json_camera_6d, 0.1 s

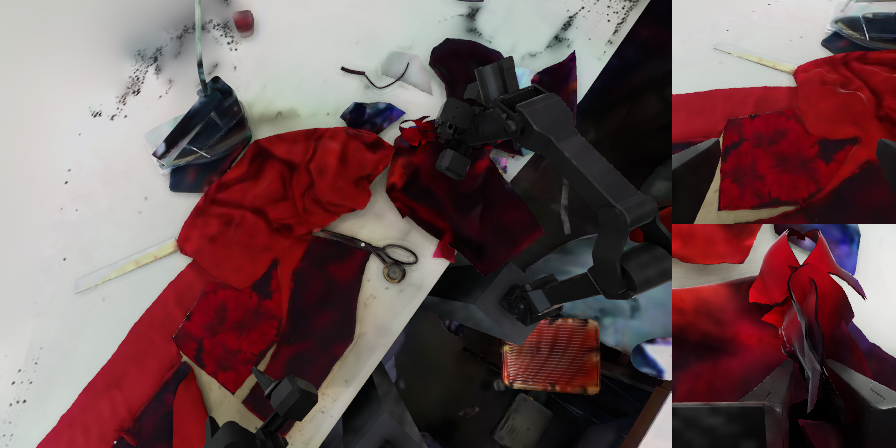R 237 -191 755, -34 -10 94, 38 -92 4, 13. L -143 249 491, -57 -41 71, 68 -73 12, 86. Camera 836, 0 -15 -99
{"right": {"position": [0.237, -0.191, 0.755], "rotation": [-0.861, -0.370, -0.349, 0.381, -0.924, 0.038], "gripper": 0.013}, "left": {"position": [-0.143, 0.249, 0.491], "rotation": [-0.467, -0.548, -0.693, 0.677, -0.726, 0.118], "gripper": 0.086}}

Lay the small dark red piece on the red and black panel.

{"right": {"position": [0.234, -0.191, 0.739], "rotation": [-0.857, -0.377, -0.351, 0.394, -0.919, 0.027], "gripper": 0.000}, "left": {"position": [-0.142, 0.250, 0.483], "rotation": [-0.473, -0.554, -0.685, 0.677, -0.726, 0.120], "gripper": 0.086}}
